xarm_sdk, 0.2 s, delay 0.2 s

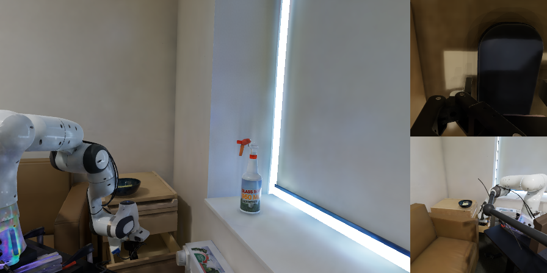R 618 58 -302, 13 -1 -99, 63 78 7, 81. Camera -379 -817 498, 89 45 -11, 46 -89 3
arm.set_servo_cartesian([618.1, 58.3, -302.0, 175.9, 6.0, 140.7])
arm.set_gripper_position(766)

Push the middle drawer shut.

arm.set_servo_cartesian([617.2, 57.3, -202.9, 176.0, 6.2, 140.8])
arm.set_gripper_position(350)
